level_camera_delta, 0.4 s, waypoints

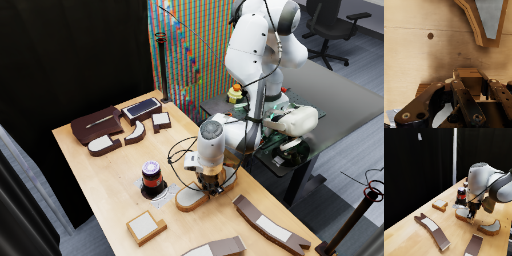R 63 919 624, 2 100 2, 62 1 -78, 29. Camera 940, 0 68 73, 100 0 0

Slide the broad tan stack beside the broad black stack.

R476496647499494501471
